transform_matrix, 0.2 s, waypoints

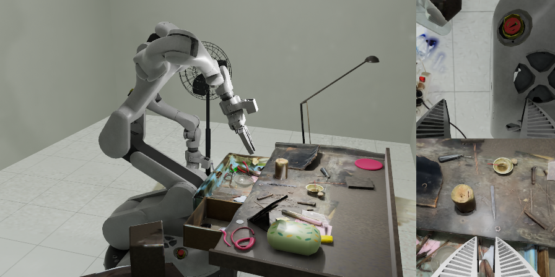R 419 -101 142, 42 4 -91, 8 -100 0, 25. L 20 290 -297, 0 0 -100, 0 -100 0, 119. Base. Camera 740 -1720 791, -28 90 -34, 95 30 0
right matrix: 0.902 0.085 0.424 0.419 0.076 -0.996 0.037 -0.101 0.425 -0.001 -0.905 0.142; gripper: 0.025
left matrix: 1.000 0.001 -0.003 0.020 0.001 -1.000 0.003 0.290 -0.003 -0.003 -1.000 -0.297; gripper: 0.119
base: 0.000 0.000 0.000

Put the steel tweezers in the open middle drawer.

right gripper: 0.024
left matrix: 1.000 0.001 -0.003 0.021 0.001 -1.000 0.004 0.290 -0.003 -0.004 -1.000 -0.296
base: 0.010 0.000 0.000
